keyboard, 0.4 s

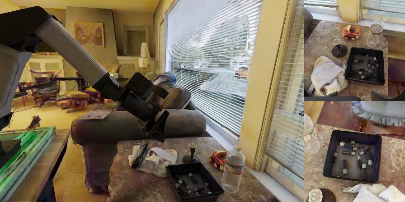R 29 267 497, 73 62 29, 36 1 -93, 64. Camera 500, 1 26 97, 100 -3 0

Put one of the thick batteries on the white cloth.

> d30 f37 w6 i1 q1 l1 x1
